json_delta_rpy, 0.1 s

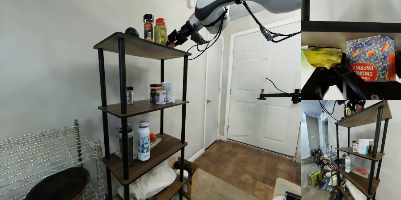R 670 -79 728, 88 11 -47, -12 99 0, 71. Camera 128 552 504, 75 -64 -16, -65 -76 0

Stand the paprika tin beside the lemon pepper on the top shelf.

{"arm": {"grip": 0.36}}
